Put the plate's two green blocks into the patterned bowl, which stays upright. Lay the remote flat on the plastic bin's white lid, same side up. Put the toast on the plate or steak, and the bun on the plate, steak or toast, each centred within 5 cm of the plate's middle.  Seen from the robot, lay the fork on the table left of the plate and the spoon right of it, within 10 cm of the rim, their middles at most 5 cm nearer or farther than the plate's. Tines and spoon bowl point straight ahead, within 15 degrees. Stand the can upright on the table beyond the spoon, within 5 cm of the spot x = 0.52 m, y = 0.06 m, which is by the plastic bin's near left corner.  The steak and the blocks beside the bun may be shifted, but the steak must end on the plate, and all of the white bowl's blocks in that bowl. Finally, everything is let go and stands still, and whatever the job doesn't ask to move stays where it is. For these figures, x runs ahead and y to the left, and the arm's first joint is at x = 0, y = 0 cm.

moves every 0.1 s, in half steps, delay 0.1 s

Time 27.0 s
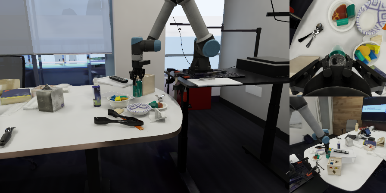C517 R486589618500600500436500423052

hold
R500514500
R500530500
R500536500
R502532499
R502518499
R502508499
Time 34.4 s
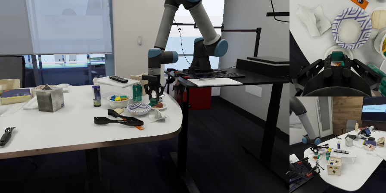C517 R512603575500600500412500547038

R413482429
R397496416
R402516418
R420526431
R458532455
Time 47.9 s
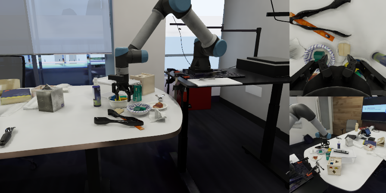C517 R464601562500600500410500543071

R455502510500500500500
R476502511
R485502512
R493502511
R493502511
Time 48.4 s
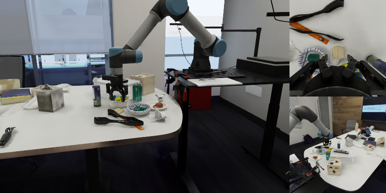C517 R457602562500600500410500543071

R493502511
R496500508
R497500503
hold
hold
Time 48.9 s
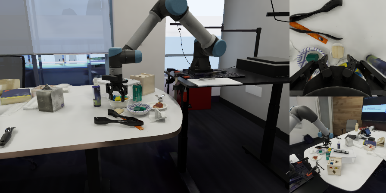C517 R456602563500600500410500543071

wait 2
R500512500
R500524500
R498550501500502500500
R498566501
R498566501
R497552499
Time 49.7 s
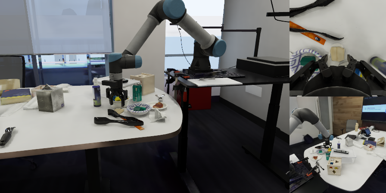C517 R456611563500600500410500544071

R497534499
R497526499
R499514498500502500496
R497508499
hold
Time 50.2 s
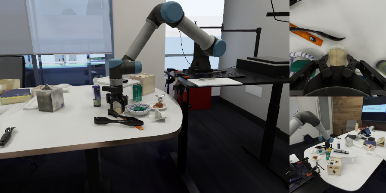C517 R456618563500600500411500545068

hold
R499500498500500500493
R499498498500500500493
R500498500500500500460
R502498499500500500460
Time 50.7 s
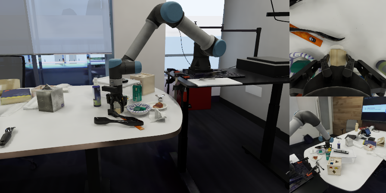C517 R456618563500600500411500545060

R502498499500500500460
R502498499500500500460
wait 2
R500486494
R500474487
R499454479
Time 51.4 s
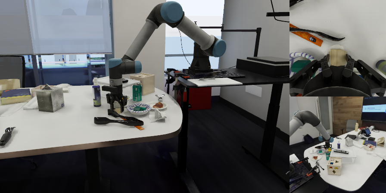C517 R456617563501600500411500545059

R498442471
R500418477499506503490
R505404483499512503490
R529416498498514501490
R551442507500512500490
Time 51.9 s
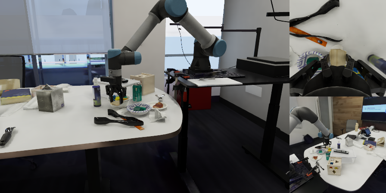C517 R456604561500600500413500549059

R589480523500514500490
R610500535501518502490
R629516540501520502490
R631516540499520503490
R631518540499520503490
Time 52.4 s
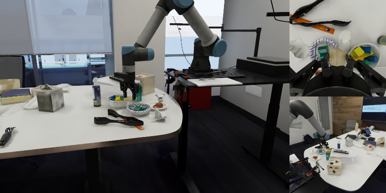C517 R478600570501600500422500562059

R630518542498520501490
R628518541500520500490
R625516540500520500490
R605514532501516502490
R588512526501512502490
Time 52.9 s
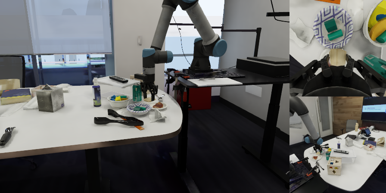C517 R507605581501600500434501575059

R556506514501508502490
R539502507
R517500500
R509498497
R502498493
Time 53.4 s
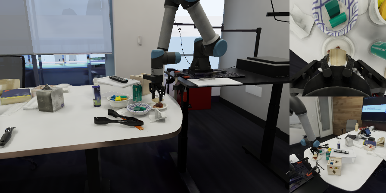C517 R518607585501600500438500579059

R502498493
R502498495
R502498495
R501498496
hold
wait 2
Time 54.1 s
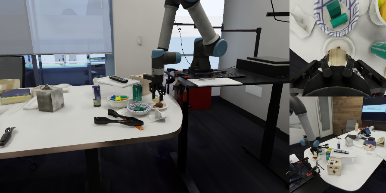C517 R518606584500600500438500578059

hold
R502514499
R501530497
R504538499
R502534499
R503520501
R500510500
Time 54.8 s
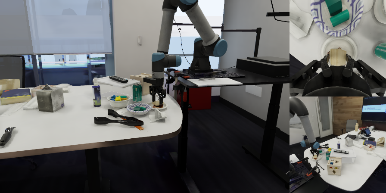C517 R518611584500600500438500578059

hold
R503504501
R503504501
R503504501
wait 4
R502500499500500500515
R500500500500500500515
R500500500500500500515
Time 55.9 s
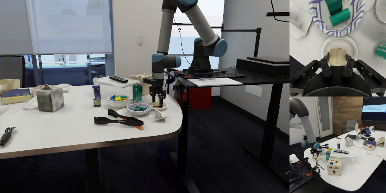C517 R518613584500600500438500578062

R501500502500500500509
hold
hold
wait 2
R498486501500500500460
R500472500500500500460
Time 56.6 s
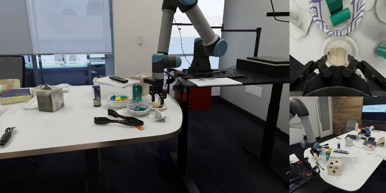C517 R519613584500600500437500578073

R502460510500494500460
R503458520500488500466
R510466558500476500481
R515474588498470501492
R519488618498464501500
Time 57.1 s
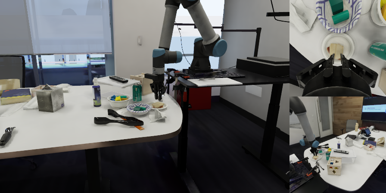C517 R520605590501600501430500571022

R520492625498462501500
R520498631500460500500
R520496631501460502500
R520498627501462502500
R521496624498462501500
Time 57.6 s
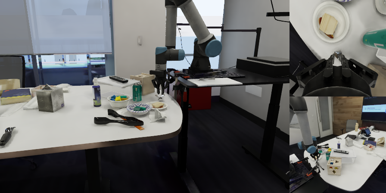C517 R526604618500600500411500545022

R517498605500468500500
R513498589500474500500
R508500559500484500500
R506500540498490501500
R502500518
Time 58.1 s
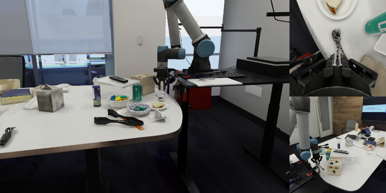C517 R529604638500600500403500524022

R502500510
hold
hold
hold
hold
hold
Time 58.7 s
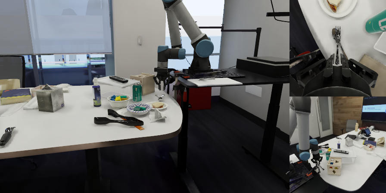C517 R530604639500600500403500523022

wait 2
R501516504500504500500
R502530510502508499500
R503550509502508499500
R500558506
R501552502
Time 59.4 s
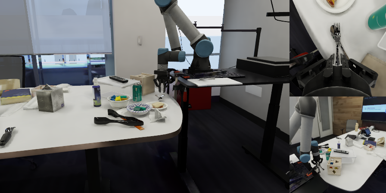C517 R530610641500600500404500527022

R498538501
R498518501500500500493
R496510501500500500493
R498502501500500500494
hold
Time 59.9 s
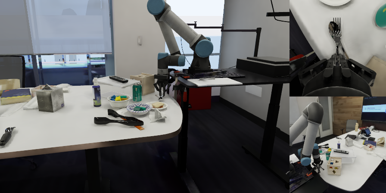C517 R530616641500600500404500527015

R498500501500500500493
R497500499500500500493
R497498499500500500487
R498498501500500500488
R500498500500498500488
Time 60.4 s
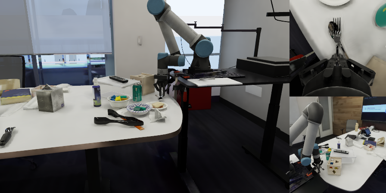C517 R530617641500600500404500527012

R499500498500498500488
hold
hold
hold
hold
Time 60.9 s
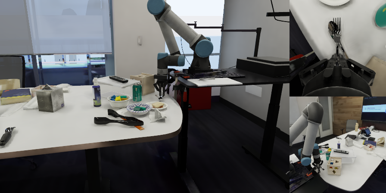C517 R530616641500600500404500527012

R500484500
R500468500
R500438500
R500422500
R500390500
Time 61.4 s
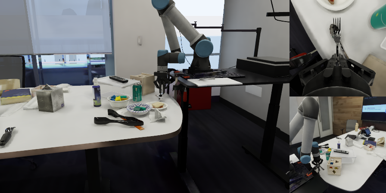C517 R530609641501600500404500526012

R500374500
R500384487501504502490
R501410474500506500490
R507462436500520500490
R509496412500532500490
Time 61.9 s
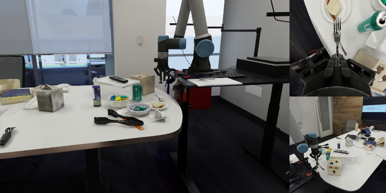C517 R530586638501600500404501530012

R513530383502544499490
R512534374502548499490
R514540367502552499490
R514540367502552499490
R514542367501552497490
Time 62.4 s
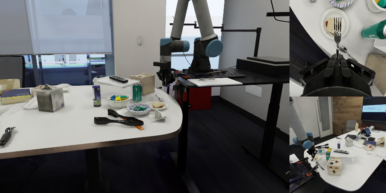C517 R533592611501600501421500561012

R514542367501550497490
R514542369501550497490
R516542369501550497490
R516540369501552497490
R517540371502550499490
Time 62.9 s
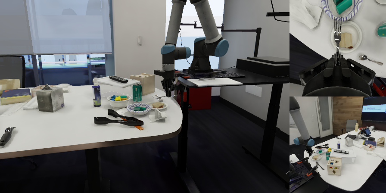C517 R536601581503600501452501588012

R515536388502544499490
R513532406502536499490
R510522439501524497490
R508516459501516497490
R507510483499506498490
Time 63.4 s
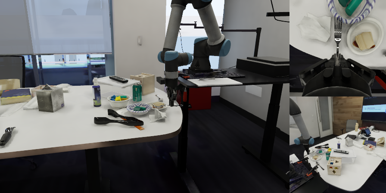C517 R538607560504600501479500598012

R504506492
R502504499
hold
hold
R504518501
R506534500500496500490
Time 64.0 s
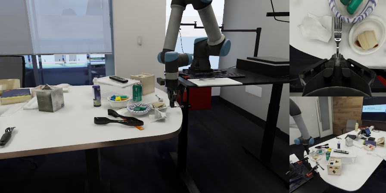C517 R539608558504600500482501598012

R502544499
R495542498500494500490
R486528497
R480516497
R482504498
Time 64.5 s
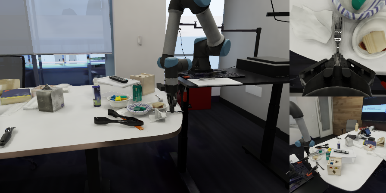C517 R539616557505600500479501598012

R488504502
R495502504
R495502504
R495500504
R495500504
R494500502
R496500501
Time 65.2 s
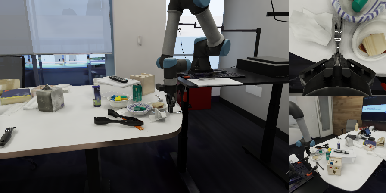C517 R537616557504600500479501598012

hold
hold
hold
R501500502500500500514
R501500502500500500511
R500500500500500500511
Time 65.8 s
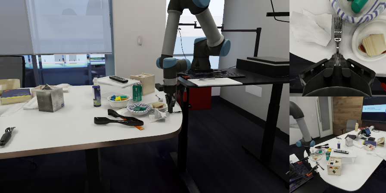C517 R536616557504600500479501598016

hold
hold
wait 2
R500486500
R498472501
R497456503500494500507
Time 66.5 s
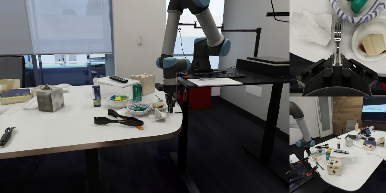C517 R536615557505600500479501598023

R497452503500488500507
R494456530498474501506
R491466552499464503500
R484478586499450503500
R482484598499444503500
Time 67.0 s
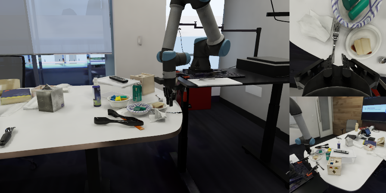C517 R535607564504600501462501592030

R479490612498438501500
R481492611498438501500
R479494612498438501500
R480494609497438503500
R478494610497438503500
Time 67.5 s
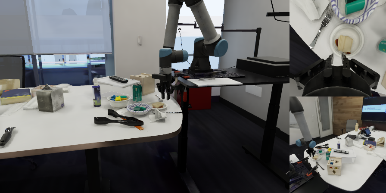C517 R531605589503600501423502564030

R481496611497438503500
R479496612499438503500
R481496611499438503500
R480494609499438503500
R481494607498440501500
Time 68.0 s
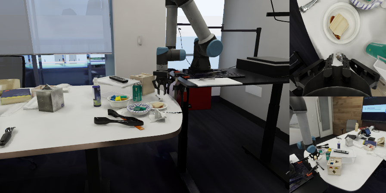C517 R527605612501600501403501524030

R483496589498450501500
R486496573499460503500
R492498548499474503500
R494498532500482500500
R498500511500492500500
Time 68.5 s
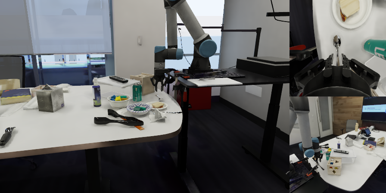C517 R524604633500600500401500485030

R499498504
hold
hold
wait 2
R499516498
R499532498
